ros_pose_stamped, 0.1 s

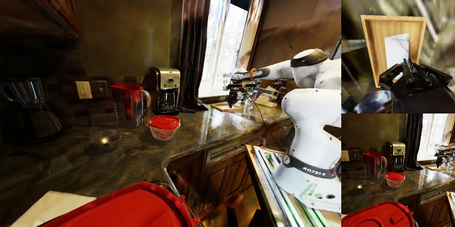R 702 191 34, -2 0 -100, -77 -63 2, 9. Camera -507 377 362, 88 31 -37, 35 -94 4
pose: {position: {x: 0.7017, y: 0.1914, z: 0.0342}, orientation: {x: 0.903, y: -0.429, z: -0.009, w: 0.004}}
gripper: {position: 0.0088}

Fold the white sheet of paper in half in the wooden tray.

pose: {position: {x: 0.7061, y: 0.1957, z: 0.0281}, orientation: {x: 0.900, y: -0.435, z: -0.002, w: 0.001}}
gripper: {position: 0.0000}
